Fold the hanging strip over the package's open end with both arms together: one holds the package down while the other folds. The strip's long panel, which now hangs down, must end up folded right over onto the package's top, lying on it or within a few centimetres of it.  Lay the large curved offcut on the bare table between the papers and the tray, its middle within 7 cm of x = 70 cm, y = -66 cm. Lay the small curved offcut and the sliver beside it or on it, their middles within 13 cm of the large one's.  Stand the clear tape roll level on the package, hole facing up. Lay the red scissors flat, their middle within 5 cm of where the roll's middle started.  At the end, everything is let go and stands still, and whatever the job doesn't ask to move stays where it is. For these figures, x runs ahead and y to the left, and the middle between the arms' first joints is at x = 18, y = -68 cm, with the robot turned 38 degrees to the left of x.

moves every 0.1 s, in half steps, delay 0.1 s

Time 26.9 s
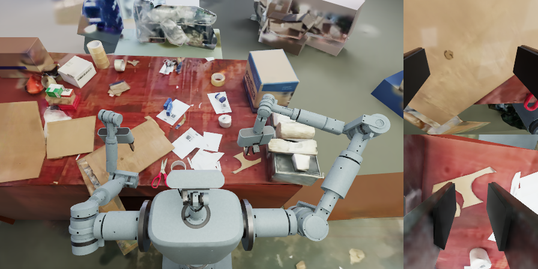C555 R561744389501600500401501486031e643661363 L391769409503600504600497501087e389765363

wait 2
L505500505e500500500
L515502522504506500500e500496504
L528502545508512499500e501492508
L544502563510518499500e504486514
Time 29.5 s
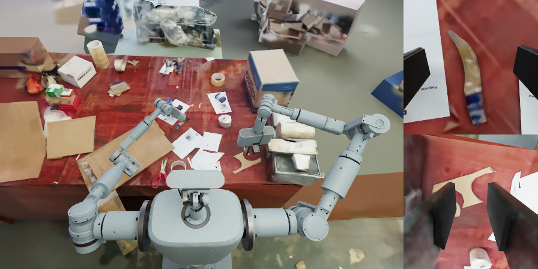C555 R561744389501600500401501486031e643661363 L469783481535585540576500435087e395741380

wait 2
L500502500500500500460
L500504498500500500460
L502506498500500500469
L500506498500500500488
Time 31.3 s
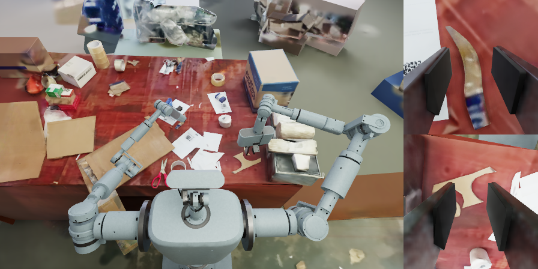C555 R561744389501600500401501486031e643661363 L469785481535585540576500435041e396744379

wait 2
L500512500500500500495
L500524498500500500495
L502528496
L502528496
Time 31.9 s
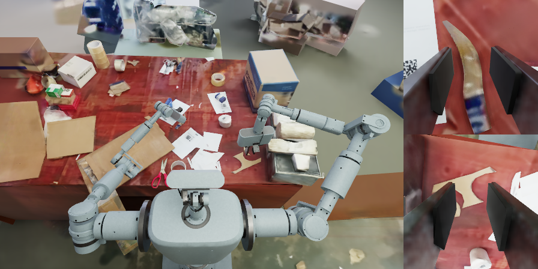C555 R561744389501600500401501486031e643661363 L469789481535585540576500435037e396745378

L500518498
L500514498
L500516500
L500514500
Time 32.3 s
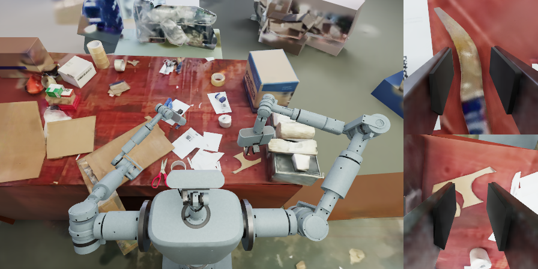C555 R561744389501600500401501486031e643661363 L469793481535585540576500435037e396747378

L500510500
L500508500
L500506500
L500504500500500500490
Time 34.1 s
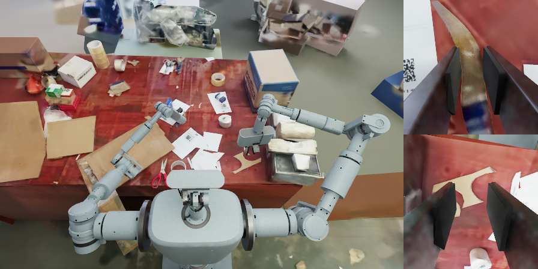C555 R561744389501600500401501486031e643661363 L469786481535585540575500434022e396745379

L500494502
hold
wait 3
L547502476498510500490e518500502
L664508406498536500490e561502501
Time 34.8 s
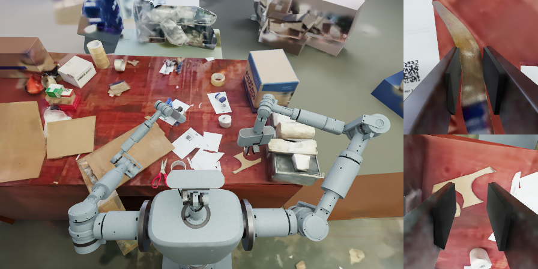C555 R561744389501600500401501486031e643661363 L472786479535585539574500433022e399745379

L782508313498566500490e606504493
L686502369500546500490e574500495
L689494332500552500490e583498490
L754488236500576500490e620492479
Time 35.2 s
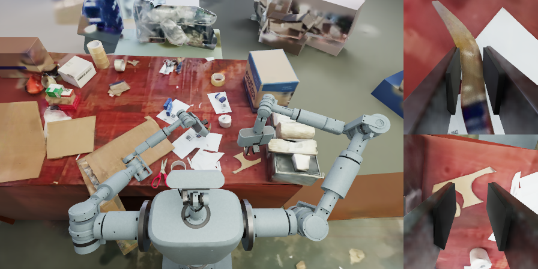C555 R561744389501600500401501486031e643661363 L514787450546585523546500411022e413745378

L666486321500550498490e581494484
L607486354502538500490e561494485
L596490357502536500490e555494485
L551490423502518498490e529496492
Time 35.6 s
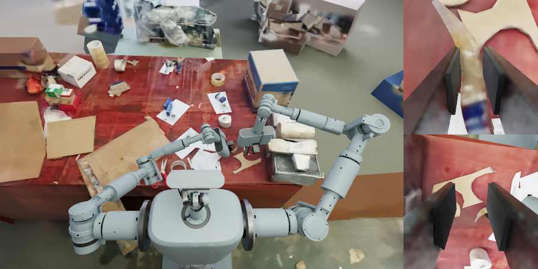C555 R561744389501600500401501486031e643661363 L549784409552585505509500400021e429743375

L505500489
hold
hold
hold
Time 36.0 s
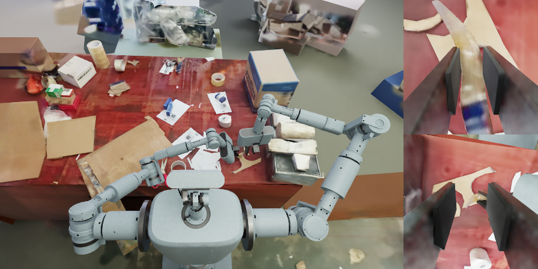C555 R561744389501600500401501486031e643661363 L553783404553585503504501400021e432743374

L500512502
L500524500
L500528498
L500526500e511528478
L500522500e513530476
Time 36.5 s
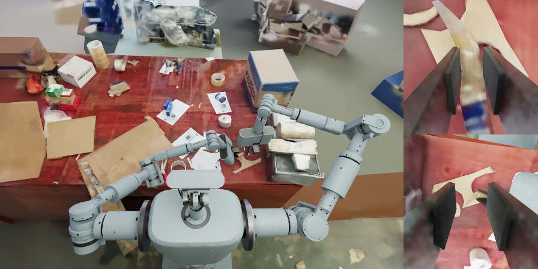C555 R561744389501600500401501486031e643661363 L552787404553585503504501400021e432745373

L502520498
L502520498
L500512500
L500508500
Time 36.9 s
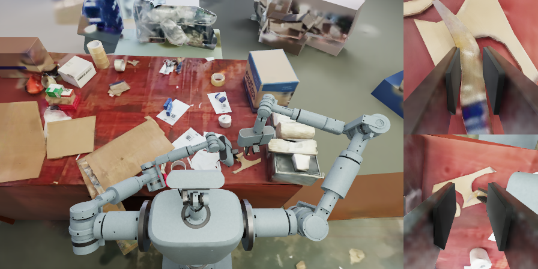C555 R561744389501600500401501486031e643661363 L553792404553585503504501400021e433749369

L500508500e508514487
L500506500500500500514e508514487
L502502496498500500511
L500500498500500500505
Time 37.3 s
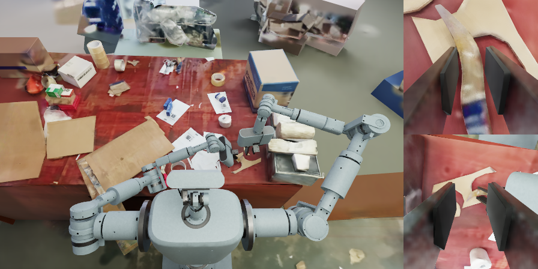C555 R561744389501600500401501486031e643661363 L553793404553585503504501400034e434751368

hold
hold
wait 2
L500488500500500500512
L500476500500500500512
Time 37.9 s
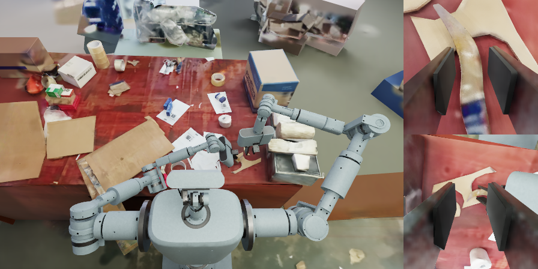C555 R561744389501600500401501486031e643661363 L552793404553585503504501400041e434751368

L502472502
L502472502
L500474500
L500486500
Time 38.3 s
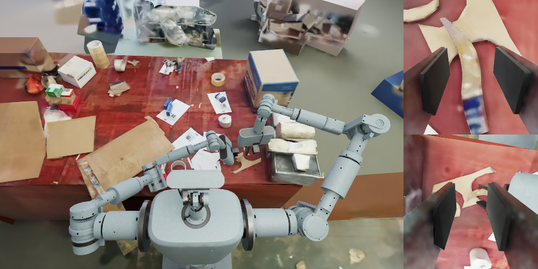C555 R561744389501600500401501486031e643661363 L553787404553585503504501400045e435749369

hold
hold
hold
L490500499500504502500e494498503
L457498497503510508500e481498510
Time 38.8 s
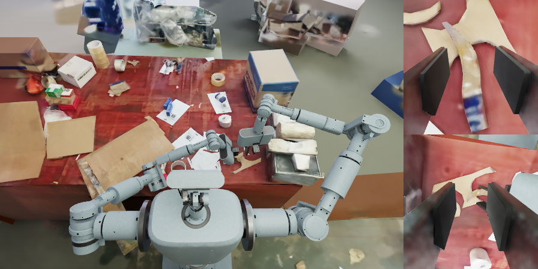C555 R561744389501600500401501486031e643661363 L552787403553585502503501400045e434748370

L419494496508520515500e462498517
L381494496509528523500e447494525
L352486494512534529500e433490528
L332478492512538531500e423486529
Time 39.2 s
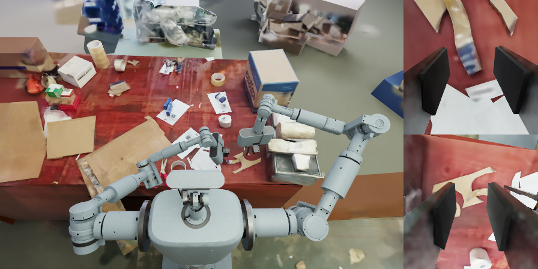C555 R561744389501600500401501486031e643661363 L527785401537593498481506402045e423747374

L317474490512540535500e419484528
L317470490512542535500e420482524
L332464490510540531500e426480519
L350466492507532527500e435480516
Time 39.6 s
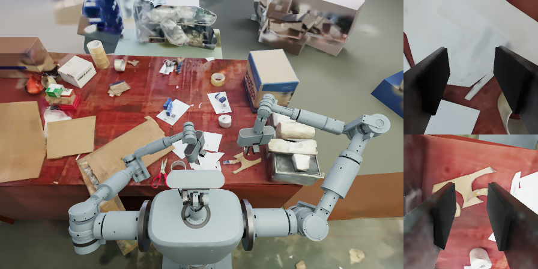C555 R561744389501600500401501486031e643661363 L493779398514599498453505412045e410744379

L386472494505524522500e449484510
L433482498504514514500e472488505
L476494501500504504500e490496501
hold
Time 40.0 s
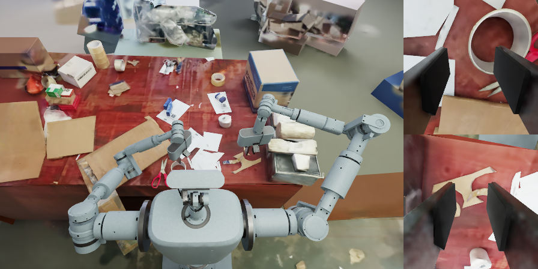C555 R561744389501600500401501486031e643661363 L472774397500600500440500420045e400741381

hold
hold
hold
L502512500500500500485
L504524498500500500485
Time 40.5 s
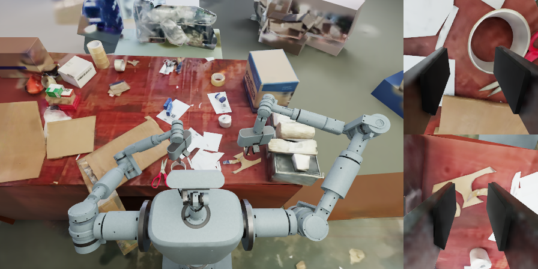C555 R561744389501600500401501486031e643661363 L472774397500600500440500420040e400742380

L504526498500500500495e519542477
L504528498e525548475
L507528495
L504526498
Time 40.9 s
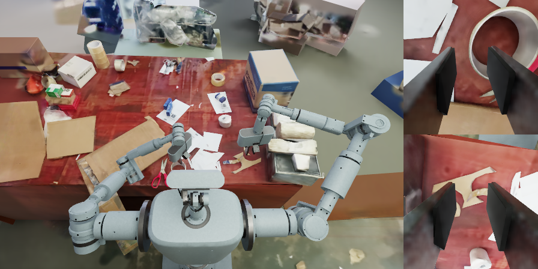C555 R561744389501600500401501486031e643661363 L472780397500600500440500420031e402749377

L500528500
L498528500e513534478
L498528498e517540474
L503528496
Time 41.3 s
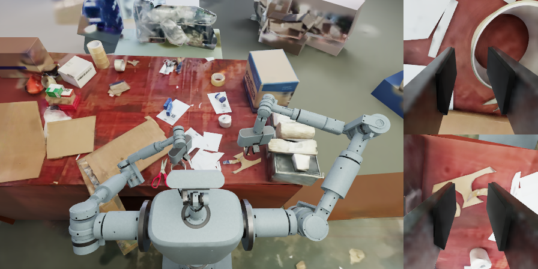C555 R561744389501600500401501486031e643661363 L472785398500600500440500420031e402753374

L502520498
L498512500
L498510500e512520484
L500506500500500502469e514518486
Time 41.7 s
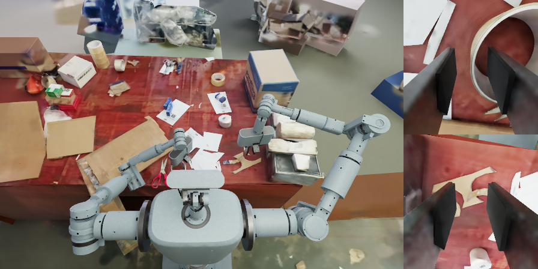C555 R561744389501600500401501486031e643661363 L472789398500600501440500420031e404757372

L504504498500500500469
L502500500500500500486
L500500500500500500495
L500500500500500500495
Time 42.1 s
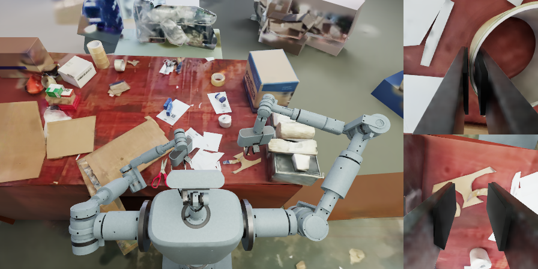C555 R561744389501600500401501486031e643661363 L473790397500600500440500420006e405758371

L500500500500500500495
L500488500
L500476500
L500472500
L500472500
L502472502
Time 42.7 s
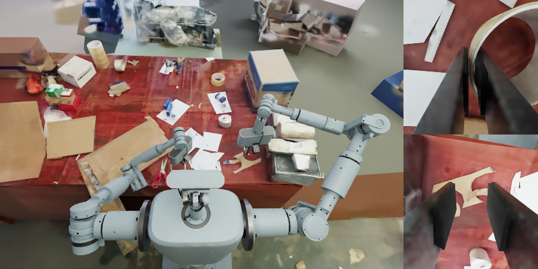C555 R561744389501600500401501486031e643661363 L473786397500600500439500420006e406757372

L502478502
L502478500e512496503
L500474500e512492503
L502472500
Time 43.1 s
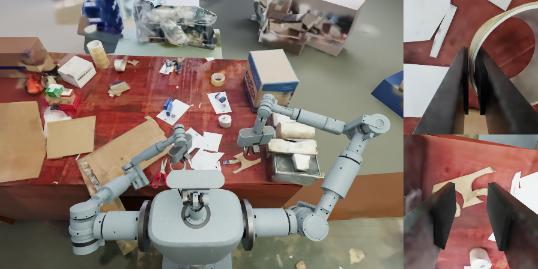C555 R561744389501600500401501486031e643661363 L473780397500600500439500420006e409754373

L500472500
L502472500
L502478500
L500490500
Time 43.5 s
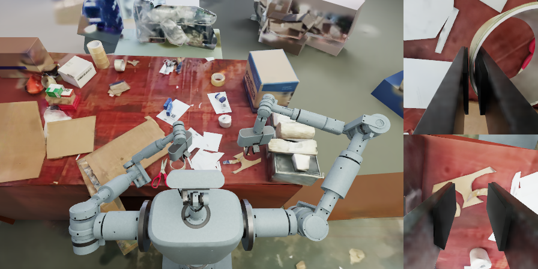C555 R561744389501600500401501486031e643661363 L473775397500600500439500420006e410752374

L500498502e493492505
Le493492505
hold
hold
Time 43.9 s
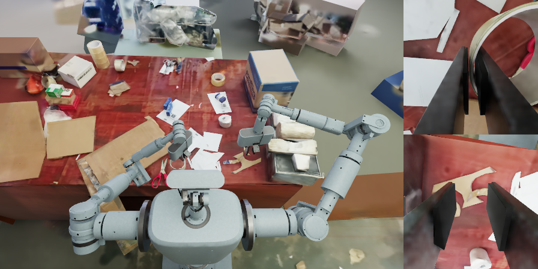C555 R561744389501600500401501486031e643661363 L473774397500600500439500421006e409751375

hold
L485504508e484498502
L440512535498502502495e442496507
L383520567494502503495e395488511
L335518584e354478506
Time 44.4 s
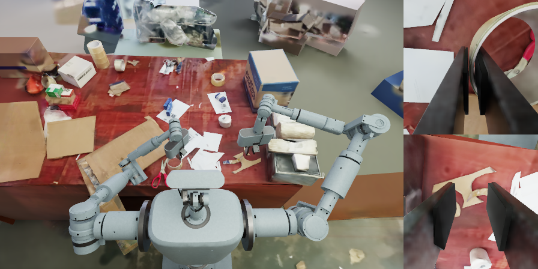C555 R561744389501600500401501486031e643661363 L464776402500600499438499421006e401750376

L307504590e336466496
L297490583e335454486
L309476569504496500495e352450476
L343472547506496499495e382456472
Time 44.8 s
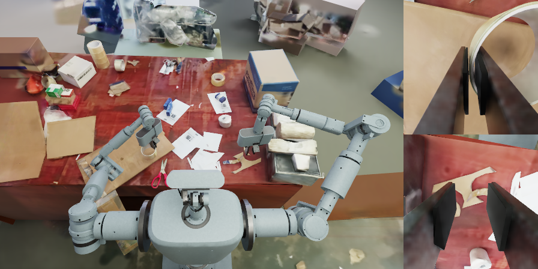C555 R561744389501600500401501486031e643661363 L420775421500600498438498421006e368742374

L398480526e429470478
L461492509e473488491
L494498501
hold
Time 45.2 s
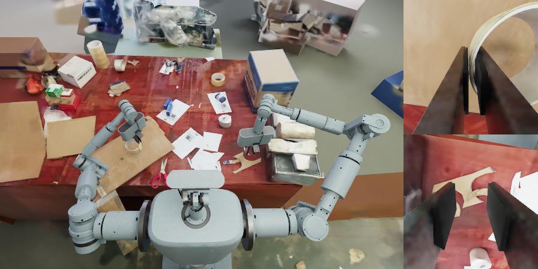C555 R561744389501600500401501486031e643661363 L407772425499600500439499420006e355738371

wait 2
L500512500
L500524500
L500526500
L502528498
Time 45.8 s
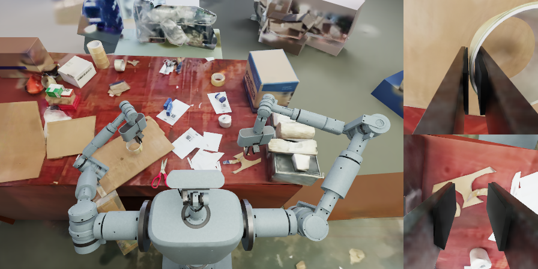C555 R561744389501600500401501486031e643661363 L408776425500600500439500421006e355739370

L500528498
L500528498
L502528498
L502518498
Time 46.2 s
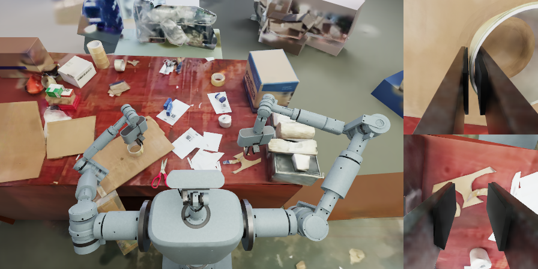C555 R561744389501600500401501486031e643661363 L408782425500600500439500420006e355742369

L500510500
L498508500
L500504500500500500520
L500502500500500500520
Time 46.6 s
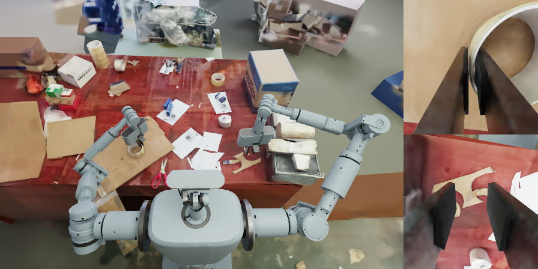C555 R561744389501600500401501486031e643661363 L408783425500600500439500420015e355743368

L500500500500500500509
hold
hold
hold
L500490500500500500540
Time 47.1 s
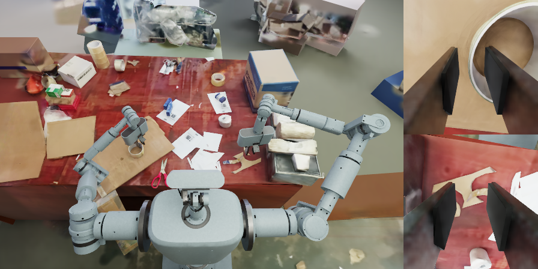C555 R561744389501600500401501486031e643661363 L408783425500600500439500420025e355743368

L500476500500500500540
L500472500500500500525
L500472500500500500505
L502472502
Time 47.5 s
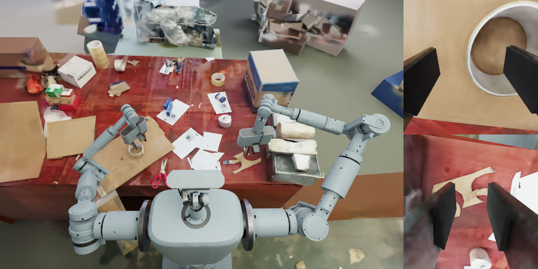C555 R561744389501600500401501486031e643661363 L407779425500600500439499421067e355741369

L500472502
L500476502e511500507
L500476500e513500506
L502474500
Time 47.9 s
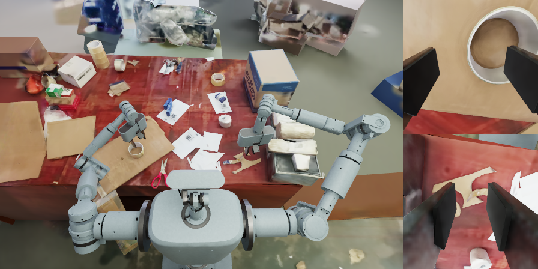C555 R561744389501600500401501486031e643661363 L407773425500600500439499420067e356739371

L502472502
L502472502
L500472502
L500470500
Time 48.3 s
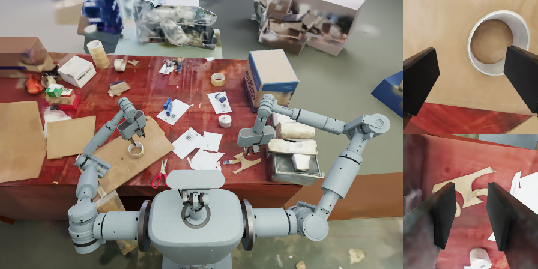C555 R561744389501600500401501486031e643661363 L408768425500600500439500421067e358737372

L500474500e515500508
L500488502e515508504
L504498502
hold
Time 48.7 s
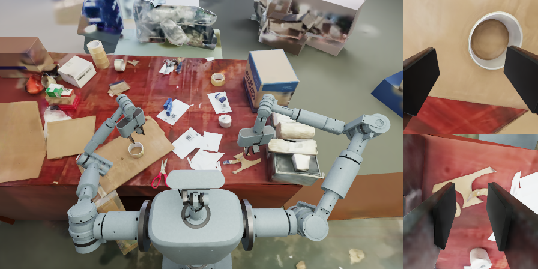C555 R561744389501600500401501486031e643661363 L408763425500600500439500420067e360736374

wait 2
L524516481498514498500e508512499
L583550434490550497500e528534497
L636582375479586492500e552558496
L653588334474602489500e565570490
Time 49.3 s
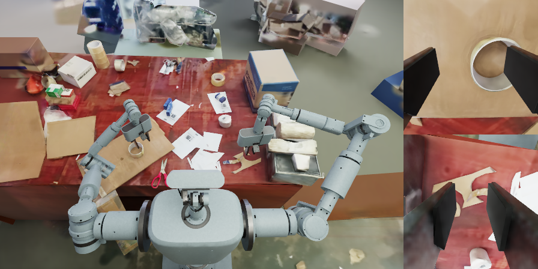C555 R561744389501600500401501486031e643661363 L419770415500600494420497439067e364740373

L627572334476594487500e561564487
L580544381484562488500e541544487
L530516452493522495500e515518494
L505504489
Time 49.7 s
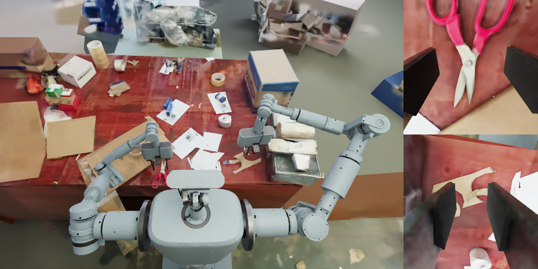C555 R561744389501600500401501486031e643661363 L443783386502598479400500492067e374752371

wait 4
L500502500
L500504500
L500506500
L500506498
L500506498
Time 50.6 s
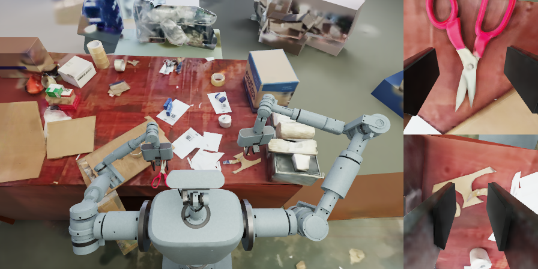C555 R561744389501600500401501486031e643661363 L442784386502598479400500493067e374753371

L500506500e509514495
L500504500e511514493
L504504498
L502506498
